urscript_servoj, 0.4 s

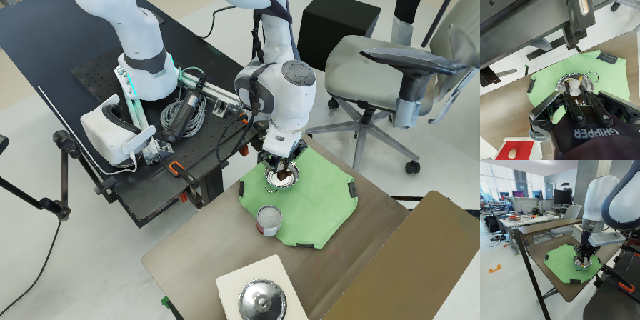R joints 15 31 -1 -139 0 169 35, 454 116 48, -1 0 -100, 34 94 -1, 31. Camera 760 -299 810, -43 37 -82, 65 76 0
servoj([0.2664, 0.5364, -0.0164, -2.4249, -0.0022, 2.9515, 0.6086])
rq_move(167)

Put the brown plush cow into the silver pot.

servoj([0.2622, 0.5861, -0.0135, -2.3944, -0.0009, 2.9816, 0.6065])
rq_move(254)
